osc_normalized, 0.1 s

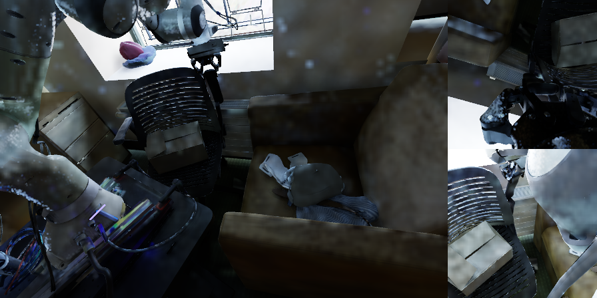R 711 55 378, 11 7 -99, -61 79 -1, 54. Camera 24 -560 797, 51 50 -70, 52 -83 -21

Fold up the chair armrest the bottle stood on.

[0.029, 0.020, 0.008, -0.016, 0.026, 0.000, 0.66]
